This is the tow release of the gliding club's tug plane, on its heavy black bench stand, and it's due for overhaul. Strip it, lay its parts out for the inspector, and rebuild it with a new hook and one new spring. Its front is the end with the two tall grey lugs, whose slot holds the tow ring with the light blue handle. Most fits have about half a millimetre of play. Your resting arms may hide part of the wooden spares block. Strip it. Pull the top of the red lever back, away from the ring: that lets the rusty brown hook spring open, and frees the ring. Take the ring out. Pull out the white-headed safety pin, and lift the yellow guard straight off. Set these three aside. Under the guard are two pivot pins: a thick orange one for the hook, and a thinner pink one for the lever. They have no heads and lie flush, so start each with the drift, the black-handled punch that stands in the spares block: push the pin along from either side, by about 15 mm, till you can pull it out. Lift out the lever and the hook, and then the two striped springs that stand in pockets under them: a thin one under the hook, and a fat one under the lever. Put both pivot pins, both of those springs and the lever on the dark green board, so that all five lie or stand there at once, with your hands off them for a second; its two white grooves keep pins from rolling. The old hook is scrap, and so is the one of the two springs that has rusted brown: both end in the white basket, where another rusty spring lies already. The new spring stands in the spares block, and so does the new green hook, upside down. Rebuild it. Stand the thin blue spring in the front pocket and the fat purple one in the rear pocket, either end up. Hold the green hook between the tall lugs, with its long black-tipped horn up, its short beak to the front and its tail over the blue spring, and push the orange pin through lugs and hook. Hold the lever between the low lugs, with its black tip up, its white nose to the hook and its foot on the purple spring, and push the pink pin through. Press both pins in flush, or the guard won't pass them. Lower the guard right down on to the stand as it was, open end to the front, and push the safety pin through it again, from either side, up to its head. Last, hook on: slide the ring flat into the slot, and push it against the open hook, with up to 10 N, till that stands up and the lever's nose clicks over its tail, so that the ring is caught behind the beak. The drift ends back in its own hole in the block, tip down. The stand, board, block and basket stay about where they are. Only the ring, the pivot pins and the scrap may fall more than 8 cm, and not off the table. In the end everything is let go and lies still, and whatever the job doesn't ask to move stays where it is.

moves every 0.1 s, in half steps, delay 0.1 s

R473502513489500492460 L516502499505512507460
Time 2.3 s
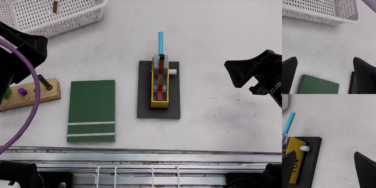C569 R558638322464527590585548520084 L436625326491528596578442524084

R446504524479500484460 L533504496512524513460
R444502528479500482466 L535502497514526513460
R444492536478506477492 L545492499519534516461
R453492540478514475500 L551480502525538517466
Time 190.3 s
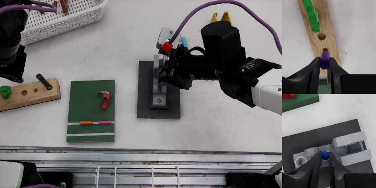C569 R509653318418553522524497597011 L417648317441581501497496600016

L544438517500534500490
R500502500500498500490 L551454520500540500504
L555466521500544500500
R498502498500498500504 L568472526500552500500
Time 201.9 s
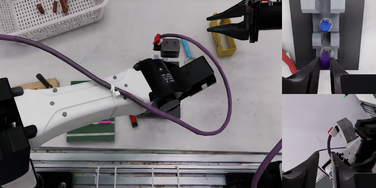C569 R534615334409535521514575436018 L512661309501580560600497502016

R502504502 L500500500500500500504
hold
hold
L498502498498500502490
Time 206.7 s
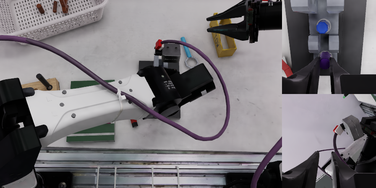C569 R535615334409536521515576436018 L512666309500579561600498502016

L502496500500500500490
L500494500
L500504500500500500504
L498512500
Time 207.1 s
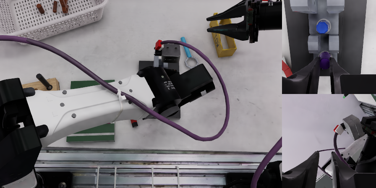C569 R535615334409536521515576436018 L512666309501579562600498502016

L498512500
L500510500
L500504500500500500490
L498504500
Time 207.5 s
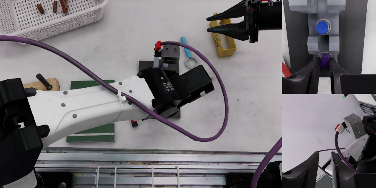C569 R535615334409536521515576436018 L512667309501579562600498502016

L498504500500500500516
L498504500500500500516
L500502500500500500514
hold
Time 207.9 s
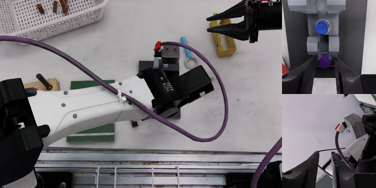C569 R535615334409536521515576436018 L512667309501579562600497502030

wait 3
L496472499
L496442499
L484422501498494500500
L476404506499488494500
L448414504496476489500
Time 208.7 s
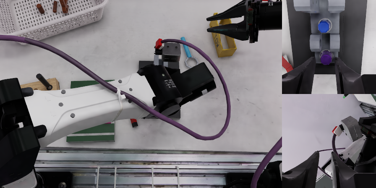C569 R535615334409536521515576436018 L512664309500579561600499502030

L424426501494466487500
L405440504491456484500
L394462497487452483500
L416482489486462487500
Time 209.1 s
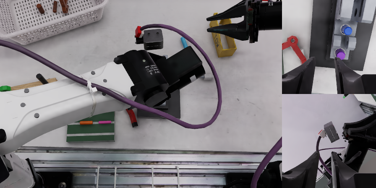C569 R535615334409536521515576436018 L503654311495579561598493517030

L421488486484462487500
L423486487485462485500
L433488487487468485500
L425482487487464483500
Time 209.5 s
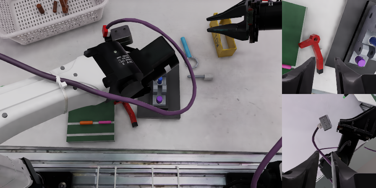C569 R535615334409536521515576436018 L490654312487582555593491536030

L424482485487462481500
L436486483487470485500
L427486486485466485500
L426488483485464485500
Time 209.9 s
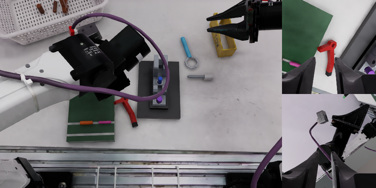C569 R535615334409536521515576436018 L479652312483585550584486553030

L438492482485470485500
L428490484485466485500
L427488479485464483500
L441490480487470485500
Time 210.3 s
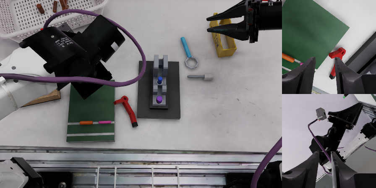C569 R535615334409536521515576436018 L469651313479588543573484567030

L433490480485466485500
L431490478485466483500
L443494478485472485500
L433490478485468483500
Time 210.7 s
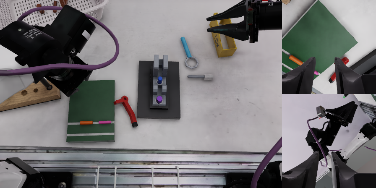C569 R535615334409536521515576436018 L457650314477590536558483580030

L435488477485466481500
L447492479487472483500
L439490478487470483500
L440490476485470481500
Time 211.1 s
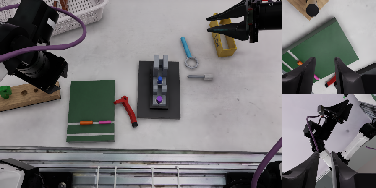C569 R535615334409536521515576436018 L445649314475593528541484590030

L451492478487476483500
L443490478487472481500
L443486478487472481500
L455484481489478482500
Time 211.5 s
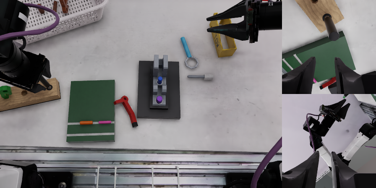C569 R535615334409536521515576436018 L435649314476595519523486596030

L446482485489474482500
L447478491492474480500
L456480495493478482500
L448482496491474482500
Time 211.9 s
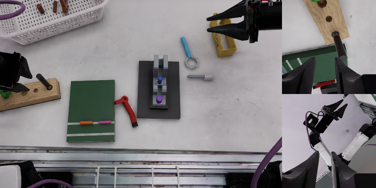C569 R535615334409536521515576436018 L423648312479597511504489599030

L450482494492474480500
L458480496494476480500
L458484496493478482500
L471486494493482482500
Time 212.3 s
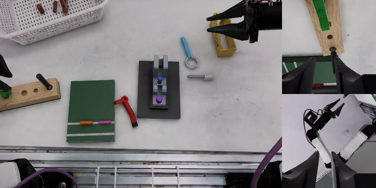C569 R535615334409536521515576436018 L412648312482598504487493599030

L472488496495484483500
L476490495497484485500
L486494497499490485500
L496496499498494487500
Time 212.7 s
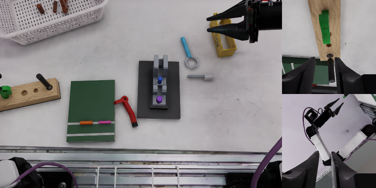C569 R535615334409536521515576436018 L406648312485599499477497597030

L498500502500496488500
L498502502500496488500
L497502504502496490500
L497504504502496490500
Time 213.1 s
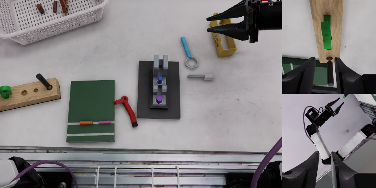C569 R535615334409536521515576436018 L404650311487599497473499596030

L499506504502496490500
L502504502502498490500
L506502501502498490500
L508500500502500490500
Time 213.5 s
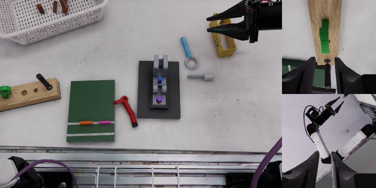C569 R535615334409536521515576436018 L403651312487599497472499596030

L510498500502500490500
L511500498502500490500
L511500498502500490500
L509500498500500492500
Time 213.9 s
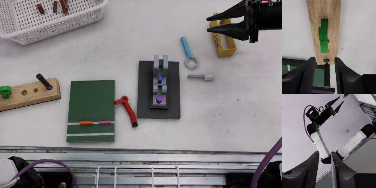C569 R535615334409536521515576436018 L403651312488599498471499596030

L507500497499502494500
L505500497
L503498496
L503498496
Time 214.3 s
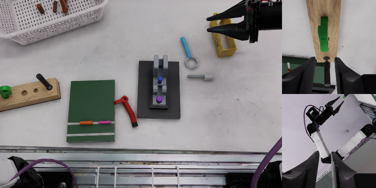C569 R535615334409536521515576436018 L404651312491600499472499596030

L501498496
hold
hold
hold
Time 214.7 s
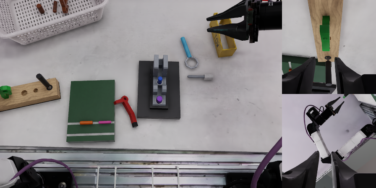C569 R535615334409536521515576436018 L404651312492600498472500596030

hold
L497498504
L497498504
L499516504
L499530504500498498500
L499534504
L502540502
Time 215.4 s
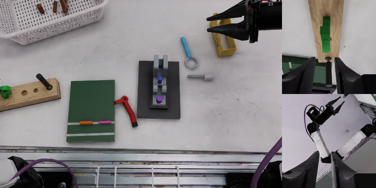C569 R535615334409536521515576436018 L404652311492600497472501596030

L499538504
L499534506
L499528506
L498526508
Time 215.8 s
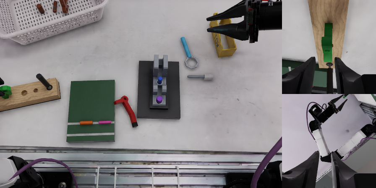C569 R535615334409536521515576436018 L404657311493600496472502596030

L501526506
L501528504
L501530504
L501524504
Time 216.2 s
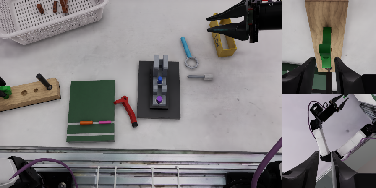C569 R535615334409536521515576436018 L404659311493600496472502596030

L501518504
L501512504
L502512502
L502510502
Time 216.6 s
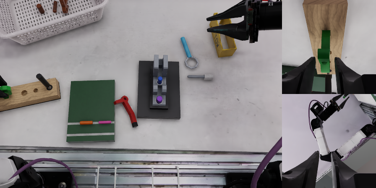C569 R535615334409536521515576436018 L404661312493600497472501596030

L502510500
L502508500
L502506502
hold
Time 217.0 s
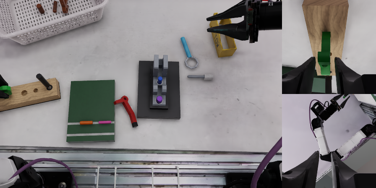C569 R535615334409536521515576436018 L404662312493600497472501596030

hold
hold
hold
hold
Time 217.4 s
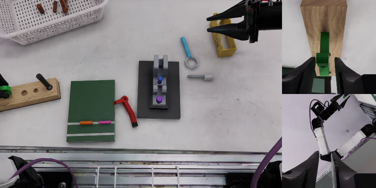C569 R535615334409536521515576436018 L404662312493600498472500596030

R470498506500486500524 L500500498500500500470
R440498513500470500524 L500500498500500500470
R442498513500470500517 L500498498500500500482
R429508508498462502500 L500498498500500500489
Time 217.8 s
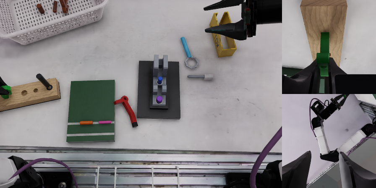C569 R531613337408536517519576438041 L404662312493600498472500596012

R426508502496458501500 L500500498500500500489
R415500506497452504500 L500500498498500500489
R404502501497448504500
R407512484493456505500 L500484498
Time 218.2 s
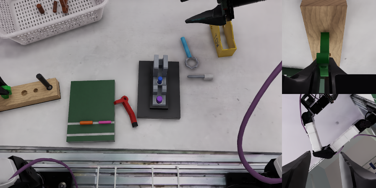C569 R519614343407538500531577444042 L404662312493600498472500596012

R413516477491464504500 L500468498
R445512471491476504500 L500452498
R470502478493486505500 L500438500
R491498486495492505500 L506430499502502500490
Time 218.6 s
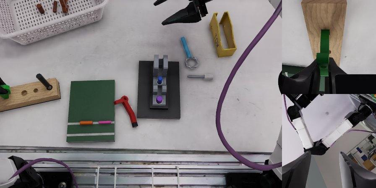C569 R507616342409538484541576449042 L404660312493600497472501596012

R496498489495494505500 L510426500504504501490
R496498491497494505500 L528420502509510504490
R495498493497494505500 L542414506517516507490
R495502493497496505500 L563414511524526511490
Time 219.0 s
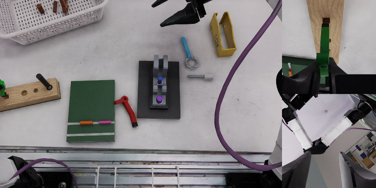C569 R506616340409538483541575449042 L405652312493600498473500596012

R497502495 L573418512528532514490
R499502496 L559434512524526511490
L558438514526526511490
R500504498 L560440518528526512490
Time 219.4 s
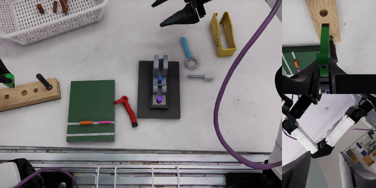C569 R506615340408536481540576449042 L416643313489599510489489599012

R500506500 L553444519526522511490
R500506500 L559440520530526514490
L559438522532524514490
L548444524530522514490
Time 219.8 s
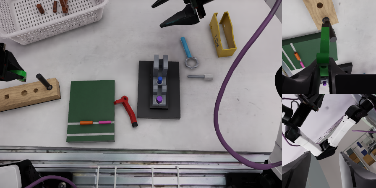C569 R506616340408535481540575448042 L427637313489597520503480598012

L553440529536524515490
L552436535539524518490
L544442533538520516490
L552436537540522514490
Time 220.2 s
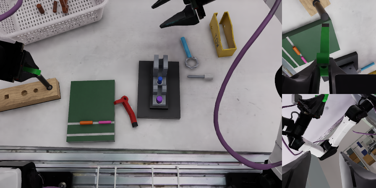C569 R506616340408535481540575448042 L438633314488594531520471594012

L553434539544522515490
L543440539540518514490
L555438540542522513490
L558434544546522513490
